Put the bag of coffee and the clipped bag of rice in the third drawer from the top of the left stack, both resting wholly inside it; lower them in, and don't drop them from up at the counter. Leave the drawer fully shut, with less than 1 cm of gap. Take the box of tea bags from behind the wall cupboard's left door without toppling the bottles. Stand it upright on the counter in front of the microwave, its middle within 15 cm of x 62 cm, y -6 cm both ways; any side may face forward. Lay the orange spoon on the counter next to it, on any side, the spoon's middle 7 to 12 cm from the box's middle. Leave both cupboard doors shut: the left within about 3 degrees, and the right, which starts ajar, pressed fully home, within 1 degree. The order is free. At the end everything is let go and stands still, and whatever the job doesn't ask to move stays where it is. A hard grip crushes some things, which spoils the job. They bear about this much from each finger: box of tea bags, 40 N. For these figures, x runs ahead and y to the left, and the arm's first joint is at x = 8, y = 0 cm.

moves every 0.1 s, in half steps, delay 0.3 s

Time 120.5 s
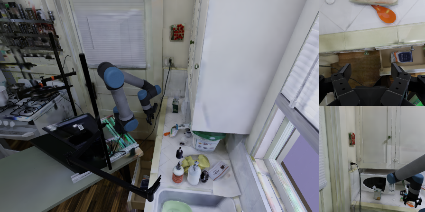C536 R490738528532594509480516403070

R667478407495494449500
R631490418494496461500
R585496442494498475500
R550498461496498485500
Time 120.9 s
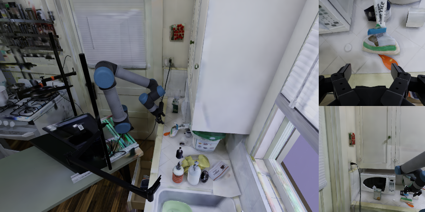C536 R515730518557580515490525404070

R525500477497500492500
R512500488
R507500493
R503500494
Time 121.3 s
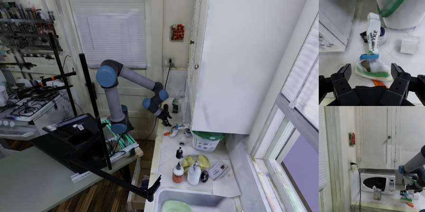C536 R524730512565575514493524403070

R503500494
R501498496
hold
hold
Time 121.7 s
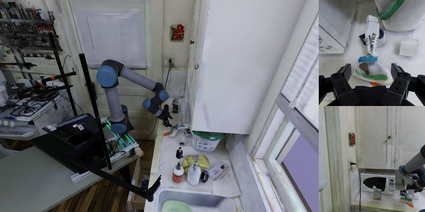C536 R525730511566574514493524403070

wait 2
R516508502
R532516505
R566534507500502500500
R596552510
R603566513
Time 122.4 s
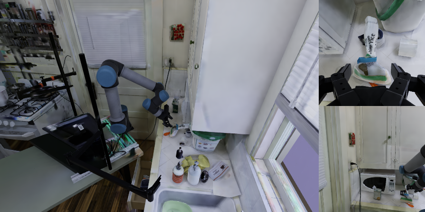C536 R526730511566574513493524403070

R603576515
R585570514500502500460
R567562512500502500460
R543544508500502500460
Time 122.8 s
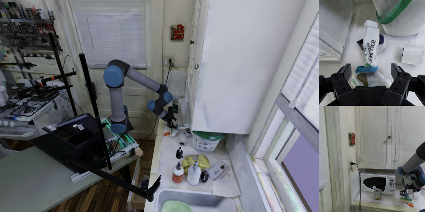C536 R537736512566574513492523403070

R527530506
R514518504500500500460
R507510505500500500460
R503506505500500500470
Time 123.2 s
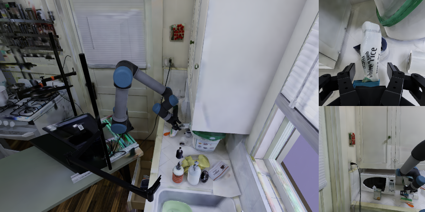C536 R544742513566574512491523403041

R501504504500500500470
R500504502500500502477
R500504502500500502479
R498502502500500502479
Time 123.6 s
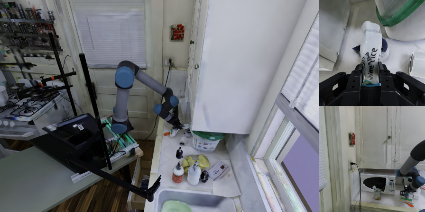C536 R545743513566574512491523403021

R498502502502500502479
hold
hold
hold
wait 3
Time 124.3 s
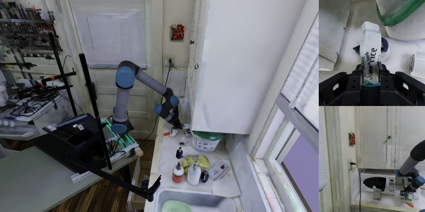C536 R545744513566574512491524403021

hold
R496480499
R494460499
R492440499
R492424501
R494436501
R498452502
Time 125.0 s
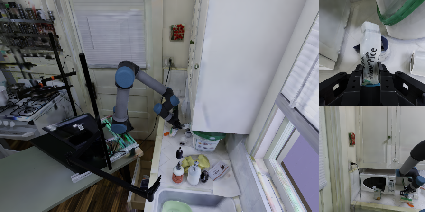C536 R544742513565575512491524403021

R500468502
R504480501
R504486501
R506488501
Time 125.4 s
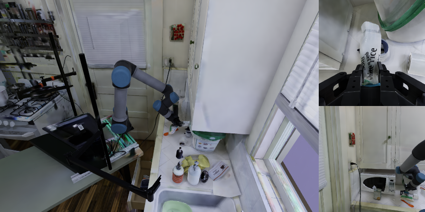C536 R543736513565575512491524403021

R504492501
R504494501
R502496502
hold
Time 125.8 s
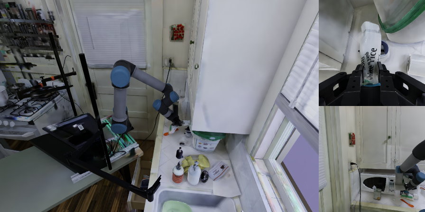C536 R543734513565575512491524403021

hold
hold
hold
hold
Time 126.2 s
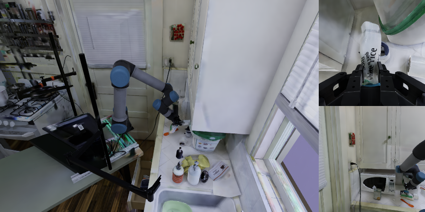C536 R544734513566574512491524403021

hold
R488510512501504504490
R478518525503510510490
R445536561506528525490
R412550590509544538490
R381552614506558543490
R356550627502566545490
R342534627495566536490
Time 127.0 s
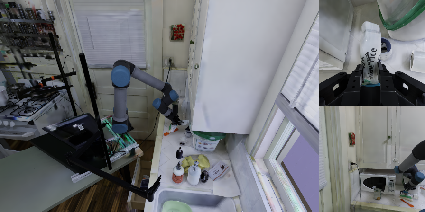C536 R540736518562578510483525405021

R339518624488564527490
R337500624484554516490
R336486626481546507490
R337490622482540501490
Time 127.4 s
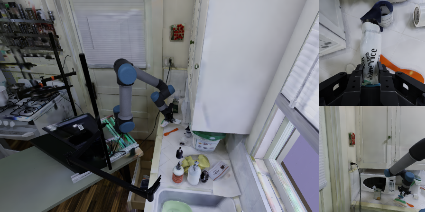C536 R525742532548587498458521412021

R336496618480538497490
R344536589479548493490
R350576561475560492490
R367624509471574490490
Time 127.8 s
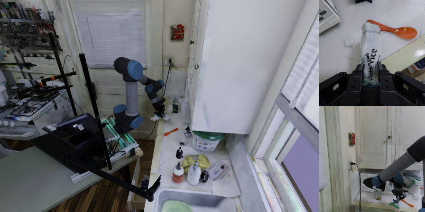C536 R506742548541590483439513422021

R382660467467586491490
R402682423467588489490
R415692391469588491490
R426694366471582492490
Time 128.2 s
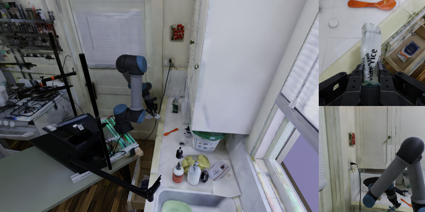C536 R486752557535586463420507441021

R433692351475578492490
R436688339480570495490
R439682332484564496490
R438680327488558496490
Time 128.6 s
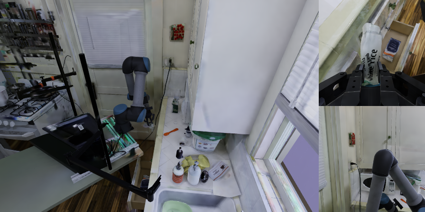C536 R477773547523580445405505468021

R436678325492552497490
R439670338494542497490
R443664350497536495490
R452660368495524493490
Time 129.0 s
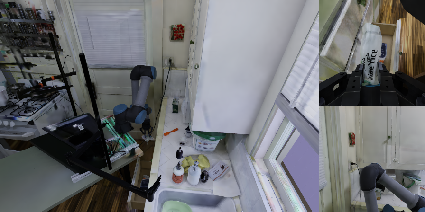C536 R469798526506575435400506497021

R465658382495516491490
R482662398494504487490
R498664413492494483490
R520668430493484479490
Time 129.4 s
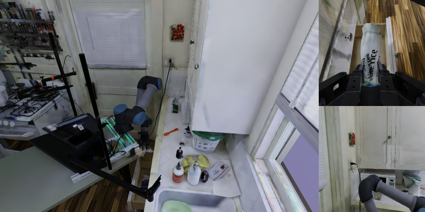C536 R464815511499574433401507509021

R537668443491476477490
R551670455491468478490
R560670464493464479490
R562670475492460485490
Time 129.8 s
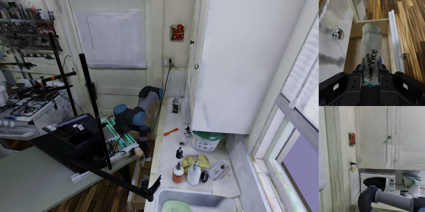C536 R464838500507572431401515507021

R563670483494458487490
R558656492493462493490
R551644499492466499490
R536614501494476501490
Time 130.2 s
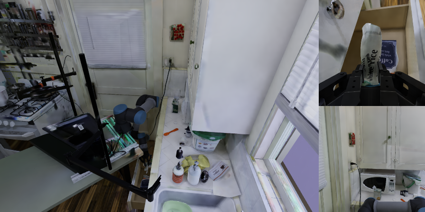C536 R470856497521570431403523493021

R522588499496484501490
R512558498496490501534
R505534495498494502534
R501518494498498502534
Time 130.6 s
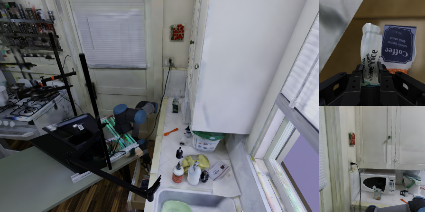C536 R476873497532568434405524479021

R499508494498498502534
R499502494498500500527
R499500494498500500511
R499500494
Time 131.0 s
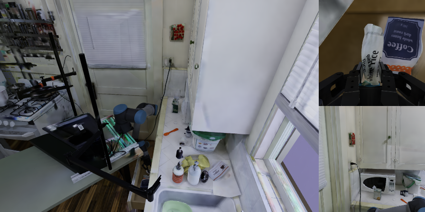C536 R478879497534567434406524476036

hold
hold
hold
hold
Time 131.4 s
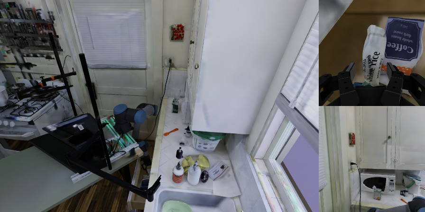C536 R478879496534567434406523476055

hold
R497488510
R493478517500498502500
R487452534499496506500
R481432550497494510500
R468412566490490525500
R459396577486486538500
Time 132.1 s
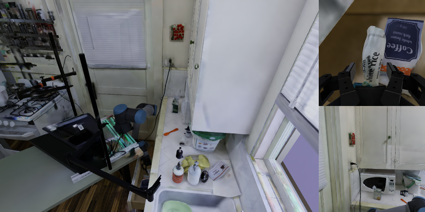C536 R477878497534567434406523475055

R447388585480484556500
R440382592476482569500
R446400579478484566500
R454416566482486556500
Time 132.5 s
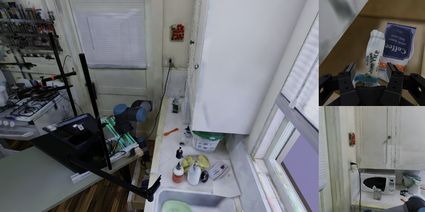C536 R473867505529567432405512470055

R467442544488492539500
R480464527493496523500
R488480514496498514500
R495488507499500508500
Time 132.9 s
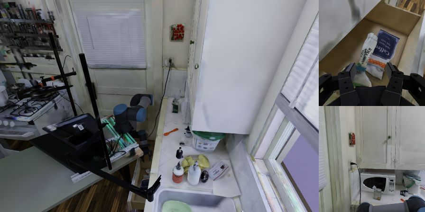C536 R467856514517567428408484464055

R497494504
R498496502
R498496502
hold
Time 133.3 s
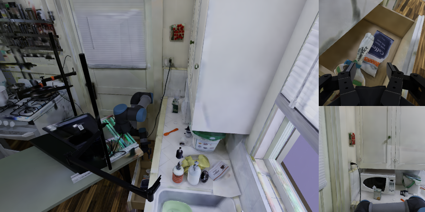C536 R466854516514567427409479464055

hold
hold
hold
hold
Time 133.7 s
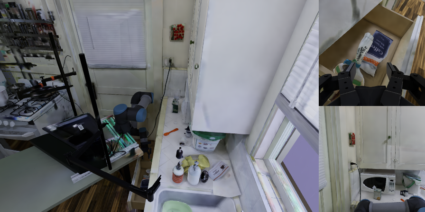C536 R466853516513567427409478464055

hold
R485502506500502502460
R470504514497504506460
R423506531496510514460
R380508547493518523490
R351520555492520529460
